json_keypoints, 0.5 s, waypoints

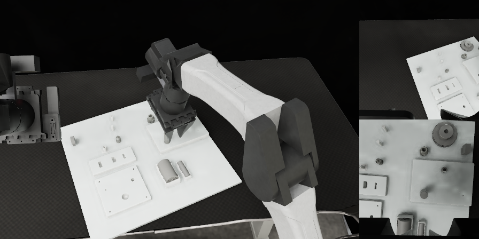R 415 -21 104, 31 16 -94, 44 -90 -1, 27. L 341 255 213, 74 0 -68, 0 -100 0, 74. Camera -114 1 711, 69 -4 -72, -6 -100 0
{"right": {"points": [378.4, -40.4, 216.5, 405.2, 0.2, 104.3, 425.8, -42.4, 103.8]}, "left": {"points": [252.5, 254.8, 294.3, 340.6, 207.6, 213.0, 341.1, 301.6, 213.3]}}

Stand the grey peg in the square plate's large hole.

{"right": {"points": [394.1, -40.1, 196.5, 435.4, 11.7, 93.2, 459.9, -33.9, 93.1]}, "left": {"points": [252.5, 254.8, 294.3, 340.6, 207.6, 212.9, 341.0, 301.6, 213.2]}}
